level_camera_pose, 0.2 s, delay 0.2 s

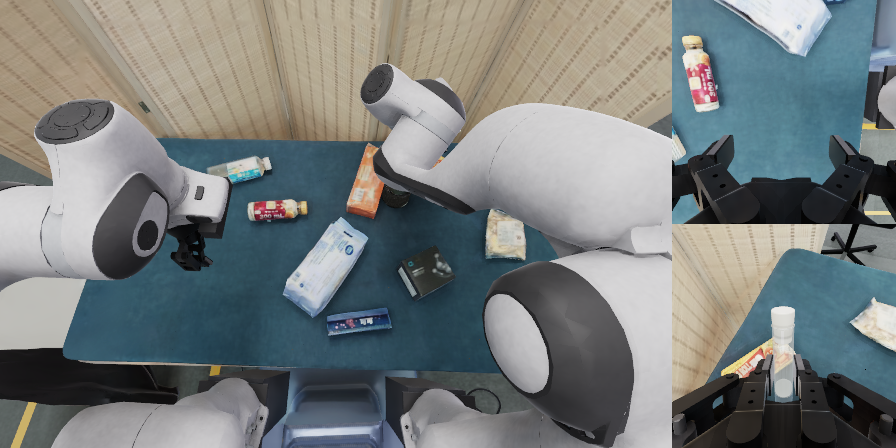R 248 645 495, 57 78 24, 36 2 -93, 18. L -249 555 205, 1 100 0, -5 0 -100, 85. Camera 865, -2 92 39, 100 2 0
R562661374557578524536502407018 L438639301501600500495500400085

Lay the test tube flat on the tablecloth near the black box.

R563658373557579522536500407000
